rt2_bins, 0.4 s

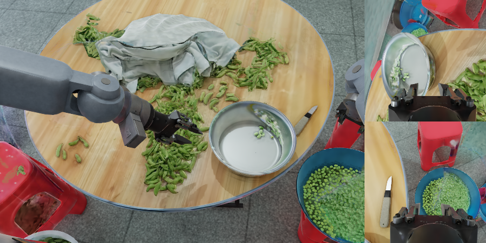R 701 -380 104, 35 -11 -93, -31 -95 0, 42. L 500 0 141, 38 -51 -77, -52 58 -63, 42. Camera 100 -210 851, 50 30 -81, 40 -91 -9

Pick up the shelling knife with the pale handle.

0 128 128 128 128 128 128 151 128 128 127 128 128 128 150
